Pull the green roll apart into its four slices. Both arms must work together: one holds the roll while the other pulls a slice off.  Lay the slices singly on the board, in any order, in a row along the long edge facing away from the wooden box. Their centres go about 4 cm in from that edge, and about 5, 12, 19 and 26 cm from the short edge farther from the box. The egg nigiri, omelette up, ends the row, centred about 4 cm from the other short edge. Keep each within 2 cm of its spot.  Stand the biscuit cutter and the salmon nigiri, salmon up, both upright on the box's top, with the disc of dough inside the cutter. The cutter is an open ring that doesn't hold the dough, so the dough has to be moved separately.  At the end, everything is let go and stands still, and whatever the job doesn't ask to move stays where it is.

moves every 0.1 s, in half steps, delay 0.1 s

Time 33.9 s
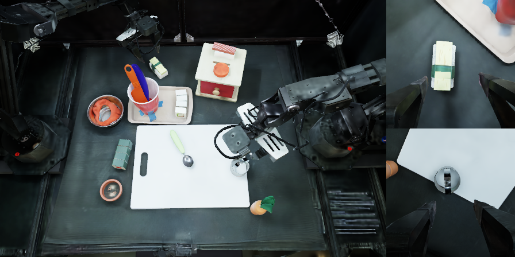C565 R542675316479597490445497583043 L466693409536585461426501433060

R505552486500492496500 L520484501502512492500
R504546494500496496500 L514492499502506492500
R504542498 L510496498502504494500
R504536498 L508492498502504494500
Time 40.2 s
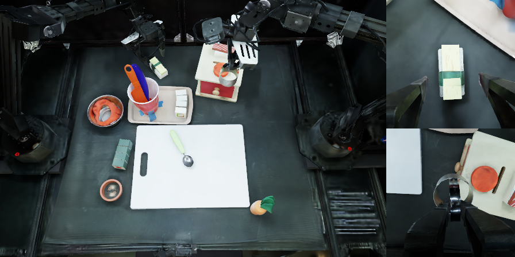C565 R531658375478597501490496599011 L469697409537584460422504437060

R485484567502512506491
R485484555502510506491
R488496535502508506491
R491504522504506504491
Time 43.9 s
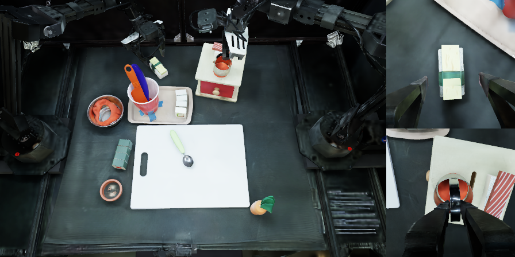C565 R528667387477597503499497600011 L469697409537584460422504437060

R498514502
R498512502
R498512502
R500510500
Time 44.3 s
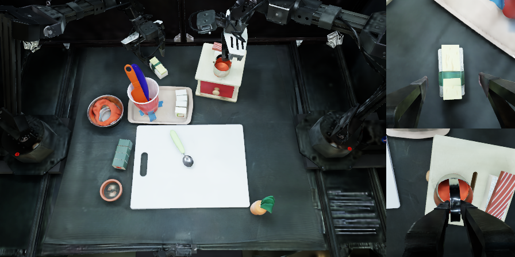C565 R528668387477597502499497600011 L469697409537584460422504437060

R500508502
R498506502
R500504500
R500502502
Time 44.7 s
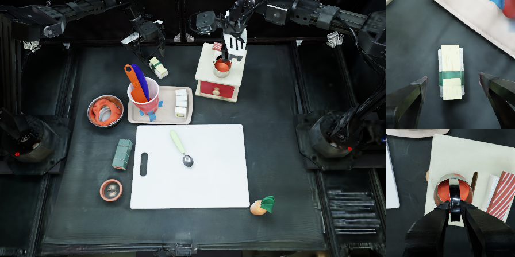C565 R528669387478598502499498600011 L469697409537584460422504437060

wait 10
R500500500500500500533 L504514500
R500500500500500500533 L508530496
R500498500500500500525 L508544494
R500500498500500500506 L507560488
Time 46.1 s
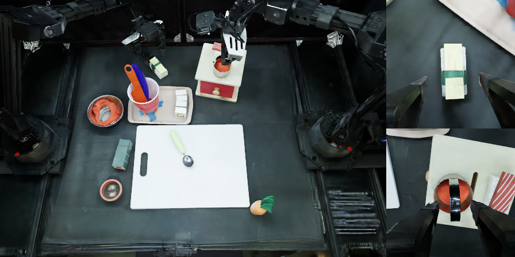C565 R528669387478598502499498600041 L470700410538584461423506437060

L505562486
L505558486
R500476498500498498500 L502542490
R500448498500494498500 L498528492
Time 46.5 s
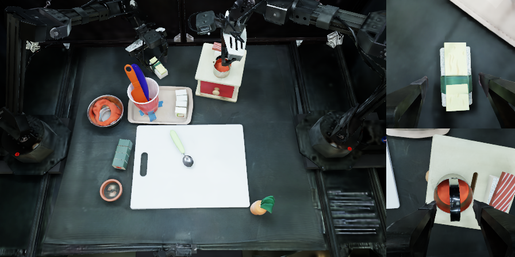C565 R528668387478598502499498600042 L471707409538584461423506437060

R511432482500486496500 L498516492
R521426471502480494500 L496514494
R526422461502478494500 L498514492
R515444469502484498500 L498514492
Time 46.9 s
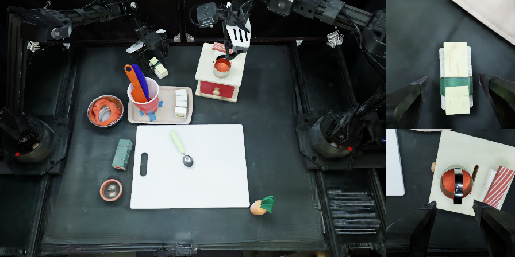C565 R531657385483598499490499599042 L471708408538584461423505437060

R522458459502482498500 L498510496
R533466445502480496500 L500506498
R541464430502476494500
R533476445502482494500
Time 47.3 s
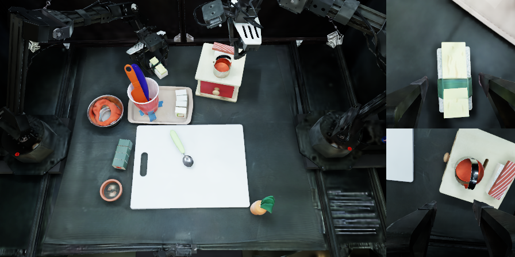C565 R536650377484599499479498598042 L471709408537584460422504437060

R537488444500482494500 L500502500500500500460
R543494438500480492500 L500500500502500500460
R549494426502476492500 L500500500500500500460
R537498444500482492500 L500500500500500500464
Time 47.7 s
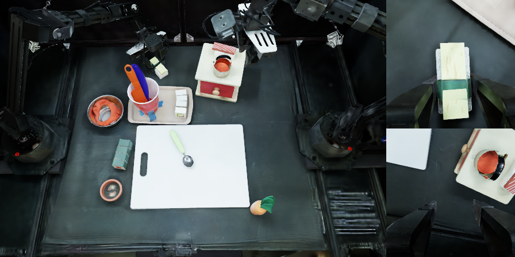C565 R542647368487599498468498595042 L471709408537584460422504437036

R539502442500482492500 L500498500500500500464
R543506438502480492500 L500498500502500500464
R549506426502474492500
R537506446500480492500
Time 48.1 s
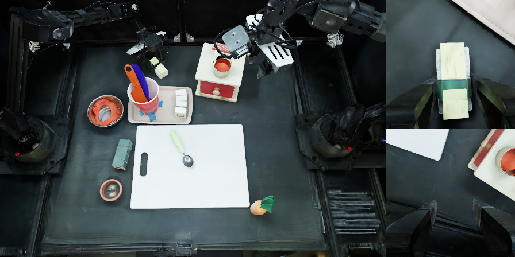C565 R548646358490599498457497590042 L471709408537584460422504437036

R541508446502482492500
R545510440502480492500
R549508426502476490500
R539508446502484492500
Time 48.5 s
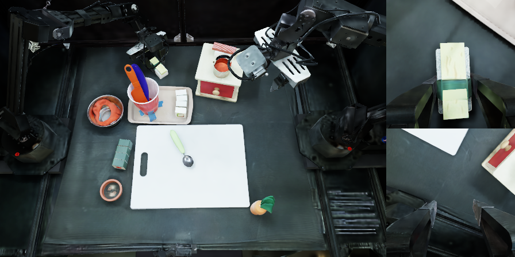C565 R555645348492600498446497584042 L471709408538584460423505437036

R538512448502484492500
R543516442502482490500
R549516428505476488500
R536514448504482490500
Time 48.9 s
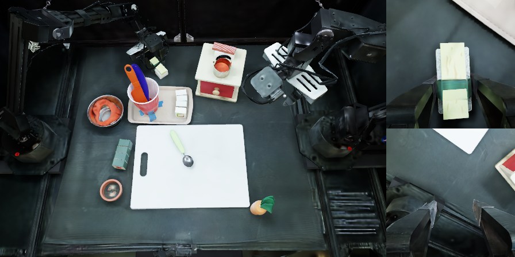C565 R561645339495600500437497578042 L471709408538584460423505437036

R538520450504482492500
R543526446504482492500
R549528434504476490500
R536524452504482490500
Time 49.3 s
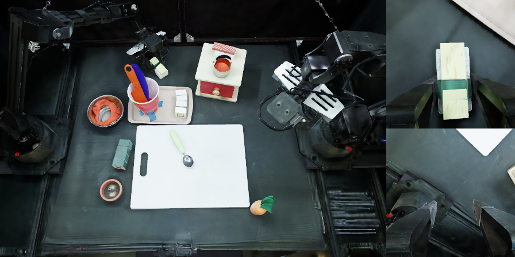C565 R568647329497600501428497570042 L471709408537584460423505437036

R532542461506482490500 L502478500
R532560463506482490500 L500460500
R525552471506482492500 L500456502
R515532485504490494500 L504434508
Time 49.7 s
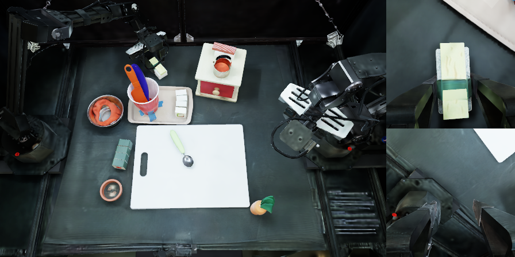C565 R572653323500600503421498561042 L470706406536584459422503438036

R508518498 L503418512500500498490
R506514502 L505402512
R506512502 L507426512
R504510500 L506426510504498496490
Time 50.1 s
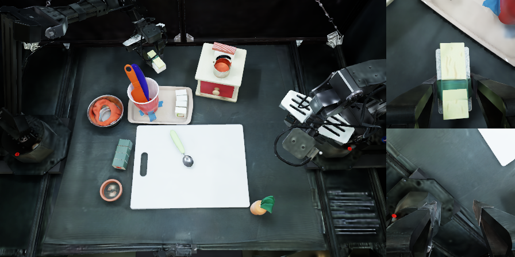C565 R573654322500600503420498560042 L470695406534584458421502439036

R506510502 L510416508504498496490
R504510500 L512400507504500494490
R502508500 L510422506504500494490
R500504500 L516424501
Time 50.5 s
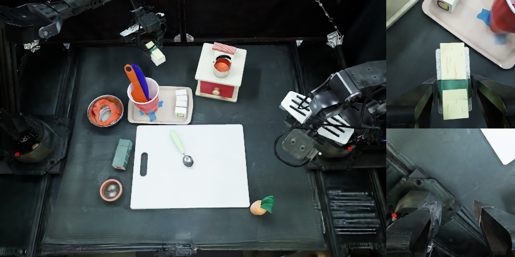C565 R573655322502600504420499560042 L471684406534584458421502439036

L520418493
L527408487502500496490
L522426493502500494490
L531438483502500494490
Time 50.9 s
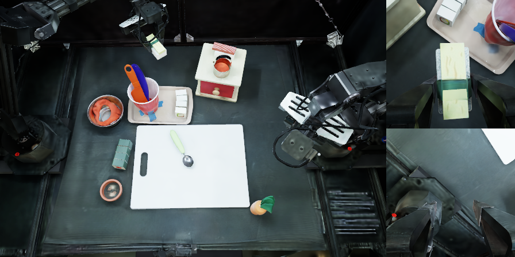C565 R573655322502600505420499560042 L474673403534584458420502440036

L541438472
L552432462502500494490
L541446470502502494490
L544460468502502494490
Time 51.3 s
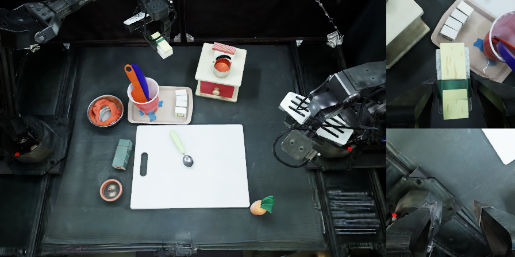C565 R573655322502600505420499560042 L480666396533584457419502441036

L550468464502500494490
L560470455502498494490
L548474464502500494490
L550484464502500494490
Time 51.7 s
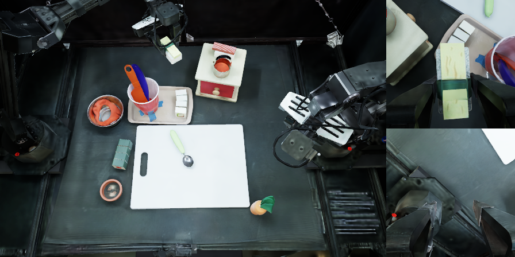C565 R573655322502600505420499560042 L488664388533584457419502442036

L552492464
L562498457
L550500464
L548506462
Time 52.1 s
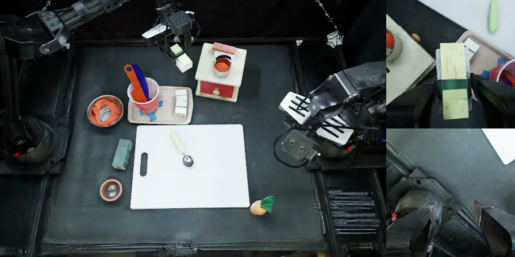C565 R573655322502600505420499560042 L496663379533584458418503442036

L550510460498498498490
L558512451
L546508462
L544508458500502496490
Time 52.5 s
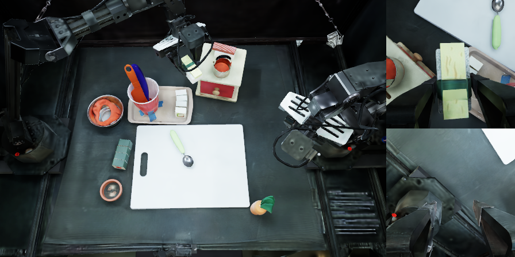C565 R573655322502600505420499560042 L503665371533584457418503443036

L546510458
L553510446
L542508458
L540508454
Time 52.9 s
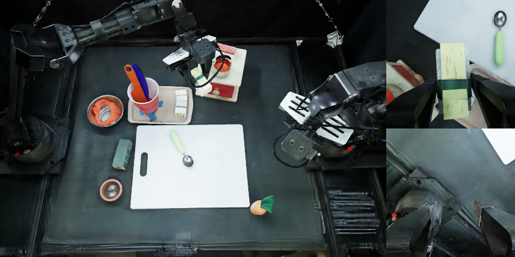C565 R573655322502600505420499560042 L510667361532584457417503444036

L540508454
L547512444498498498490
L538508456
L534508454
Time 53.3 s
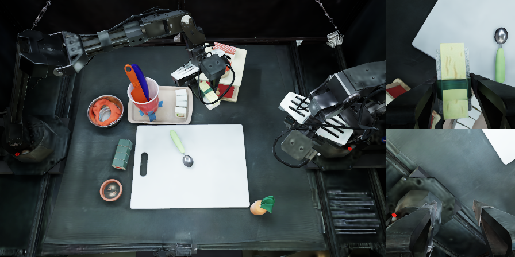C565 R573655322502600505420499560042 L515669351532584457417503444036

L534506450500498496490
L539512442
L532508451
L530508449498500496490
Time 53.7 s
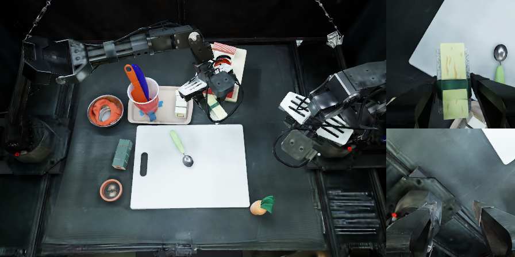C565 R573655322502600505420499560042 L520671340532584457417503445036

L531508445
L533508435
L526508451
L524510447498502498490
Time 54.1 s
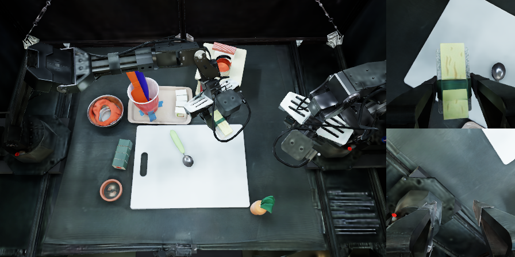C565 R573655322502600505420499560042 L523673329532584456416504445036

L526516447
L531518437
L526508451
L526514449
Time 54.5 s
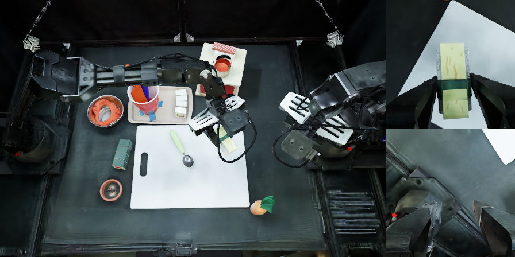C565 R573655322502600505420499560042 L526677319531584456416503446036

L530522449
L533528441500498496490
L528518455
L526524457
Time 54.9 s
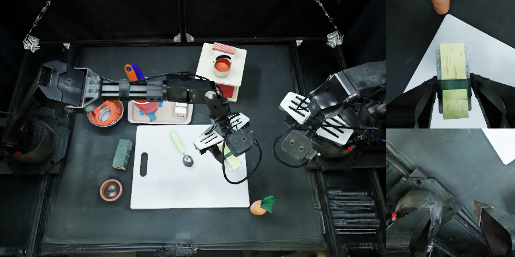C565 R573655322502600505420499560042 L529682308530584456415503447036

L530534457
L532546453498498496490
L526530465
L526534467
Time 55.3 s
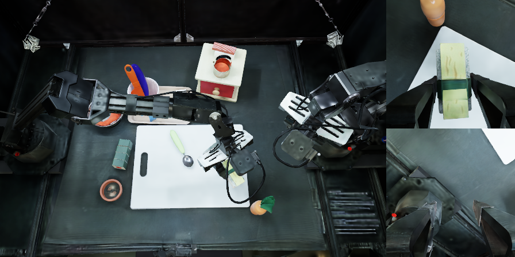C565 R573655322502600505420499560042 L531689300530585456415503448036

L529540473
L529550475
L527540479
L523532485498498496490
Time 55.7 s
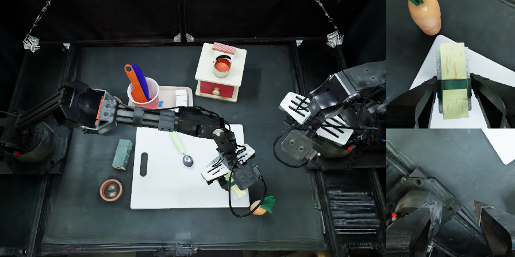C565 R573655322502600505420499560042 L534698295530585456415503448036

L520526493
L518520499
L516516503
L516512501
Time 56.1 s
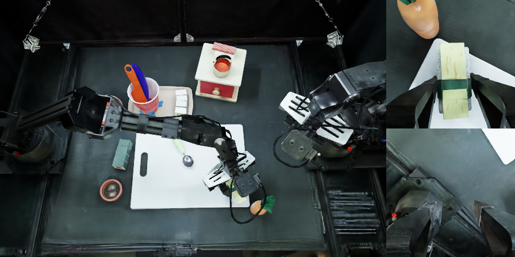C565 R573655322502600505420499560042 L535703293530585456415503447036

L514512501
L514510501
L514510499
L514508501
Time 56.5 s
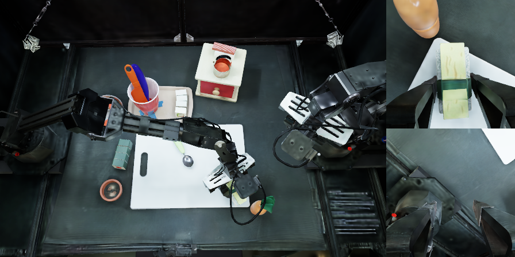C565 R573655322502600505420499560042 L535707293530585456415503447036

L514502503
L514496503
L512496503
L512496505
L514494505
L514494505
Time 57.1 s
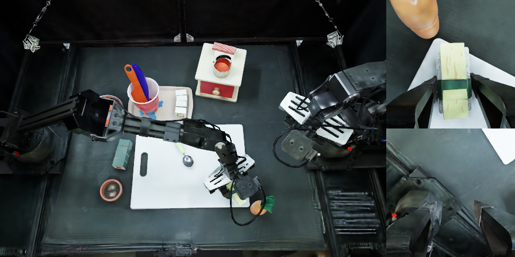C565 R573655322502600505420499560042 L536708292531584456415503447036

L510494504
L506496504
L504498502
L504496504
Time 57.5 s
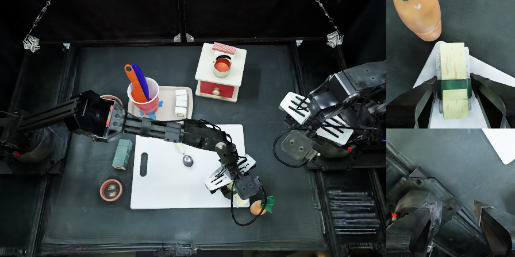C565 R573655322502600505420499560042 L537707292532584455415504447036

L504496504
L502498504
L500502504
L500500504
L500500504
hold
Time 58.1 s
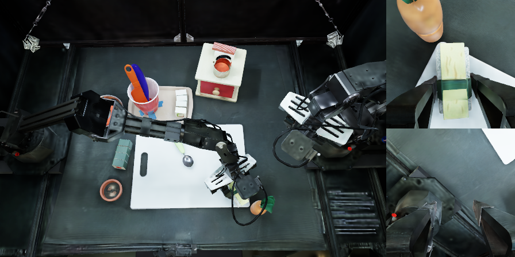C565 R573655322502600505420499560042 L537707292532584455415504447036

hold
hold
L500500502500500502515
L500500500500500502515
L500502500500500500513
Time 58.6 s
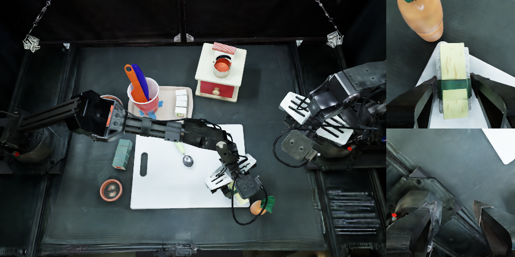C565 R573655322502600505420499560042 L537707292532584455415504448048

L502500502
L498504502
L496504500
L496502500
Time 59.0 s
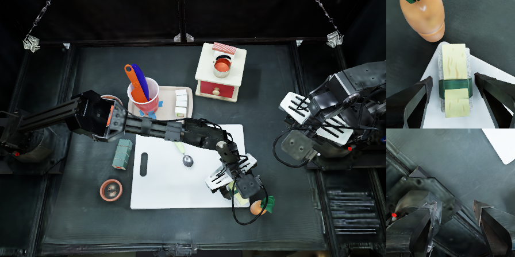C565 R573655322502600505420499560042 L537707293532584455415504447049

L498474500
L498448498
L494424502502488500500
L496400504506476498500
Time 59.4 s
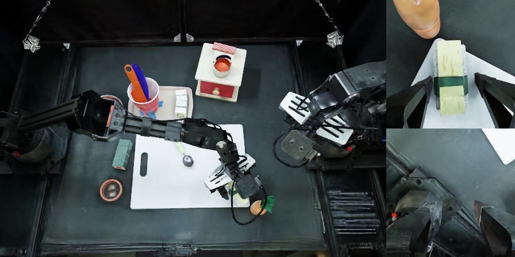C565 R573655322502600505420499560042 L536705293530585457417501445049

L480408507508466498500
L462430504508462500500
L450444504508462500500
L446452507508462502500
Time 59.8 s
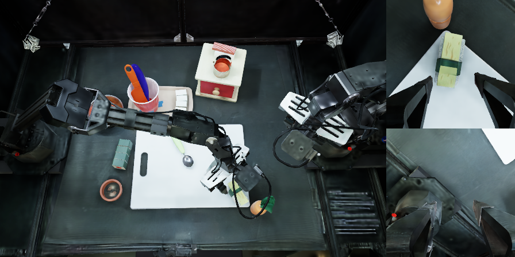C565 R573655322502600505420499560042 L531694297537587469433502426049

L443460511508460502500
L441466511508460504500
L441470511508462504500
L439472511508462504500
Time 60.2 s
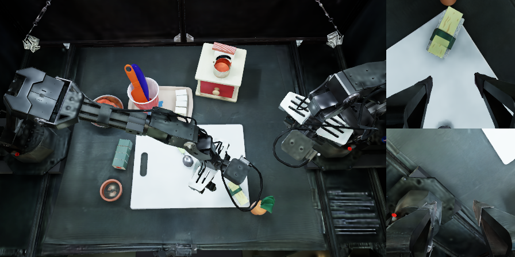C565 R573655322502600505420499560042 L521690300539590482456501410049

L439476513508462506500
L439480513508462506500
L439482515506462506500
L437484515506462506500
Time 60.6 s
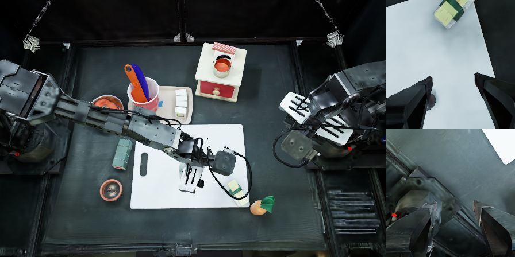C565 R573655322502600505420499560042 L511688303537593495483501402049

L435486517506462508500
L435488515504462510500
L435490515504462510500
L435490517504462510500
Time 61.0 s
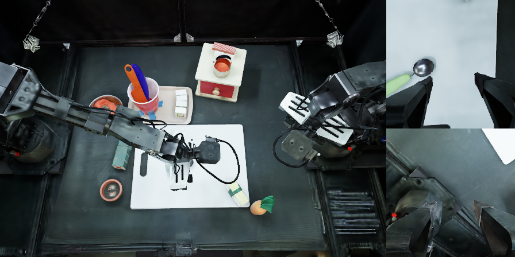C565 R573655322502600505420499560042 L500686307531595504510501401049

L435492517502462510510
L435492517502462510510
L435494517502462510506
L435494517502462510500
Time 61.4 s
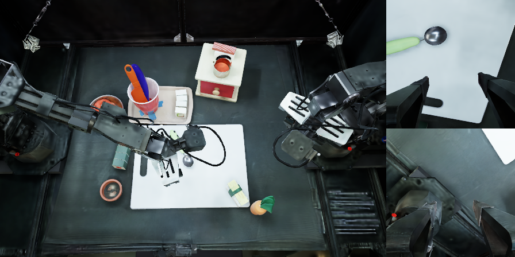C565 R573655322502600505420499560042 L489685311522597510536501407059

L433494517500462510500
L433494517498462510500
L435496519498460510500
L435498519498460510500
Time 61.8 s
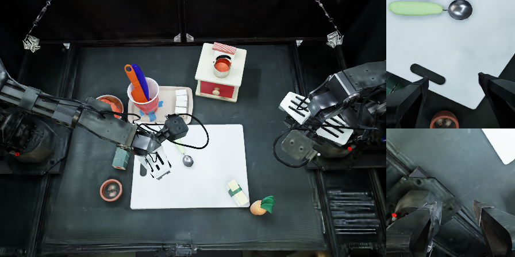C565 R573655322502600505420499560042 L478683314514598512559501419059

L435502523498458510500
L433504527496458510500
L435504525496458508500
L435506525494458508500
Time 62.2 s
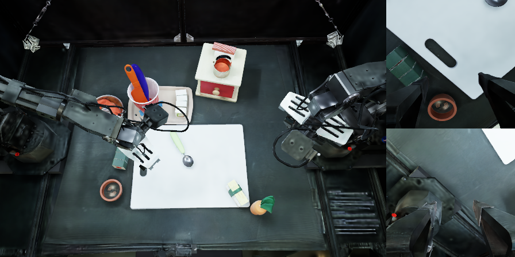C565 R573655322502600505420499560042 L467682318507599510579501438059

L433510523494460510500
L433514523494458510500
L435520523494458508500
L435526523494458508500
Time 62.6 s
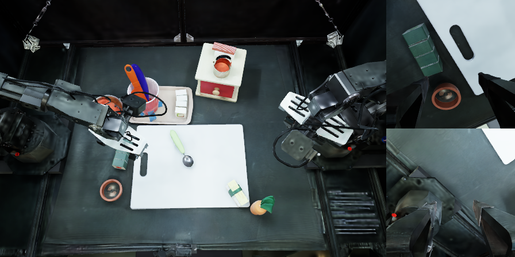C565 R573655322502600505420499560042 L456683321502600505592501461059

L443542519494458508500
L455550516494462508500
L471540511496474506500
L484540507498488506500
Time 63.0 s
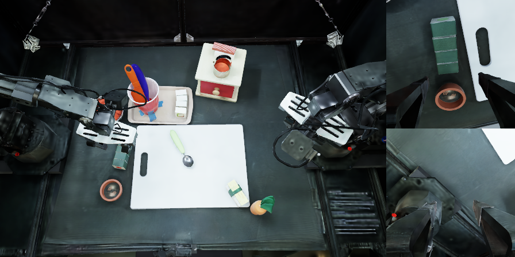C565 R573655322502600505420499560042 L448689324499600500599501484059

L490540506500496504500
L492542504502498506500
L490540504504500508500
L490538504504500508500
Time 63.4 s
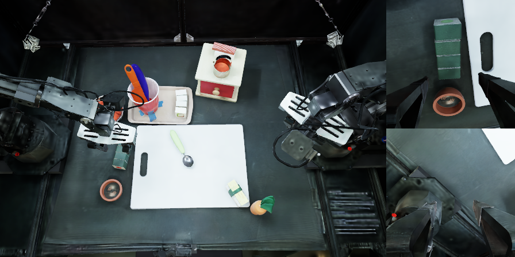C565 R573655322502600505420499560042 L448693324500600499599499487059

L490536506504502508500
L488536503502502508500
L490534504502502506500
L488532503502502506500
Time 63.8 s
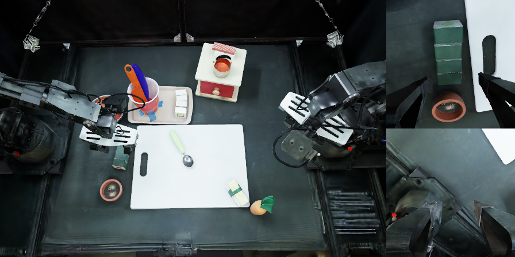C565 R573655322502600505420499560042 L448696324500600499599499487059

L490524506504502508500
L488520505504502508500
L490518506504502508500
L490518504502502508500
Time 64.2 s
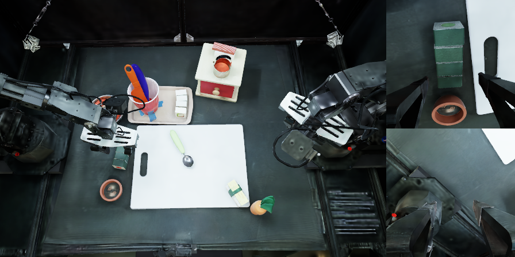C565 R573655322502600505420499560042 L448697324500600499599499487059

L488518503502502508500
L492512504
L494506502
L496504502
